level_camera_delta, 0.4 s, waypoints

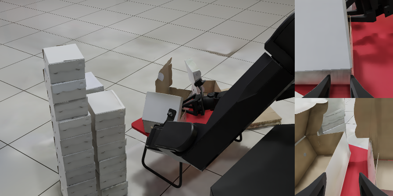R 132 784 1319, -95 25 17, 21 13 97, 41. L 81 810 1181, 30 33 89, 92 15 -37, 25. Camera 871, -1 49 87, 100 1 0

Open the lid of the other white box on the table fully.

R510526484493512505501 L486515496498513508499
